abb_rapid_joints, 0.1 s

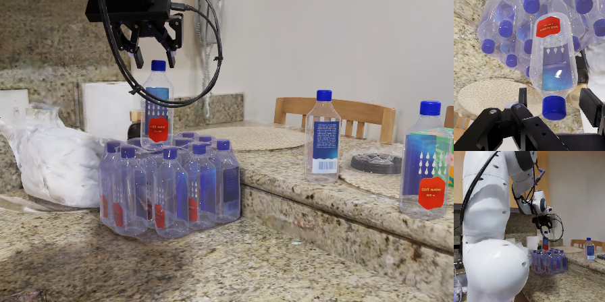R joints -2 -1 34 -115 -2 149 2, 586 364 350, 49 27 -83, -52 85 -3, 59. Camera -44 -345 370, 75 63 -21, 64 -77 0
MoveAbsJ [-2.2,-0.8,34.1,-114.7,-1.7,148.6,1.9], vmax, fine, tool0;
g_MoveTo 59.5;

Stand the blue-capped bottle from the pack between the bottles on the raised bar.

MoveAbsJ [-1.3,6.8,34.5,-108.6,-6.4,150.0,4.8], vmax, fine, tool0;
g_MoveTo 59.7;
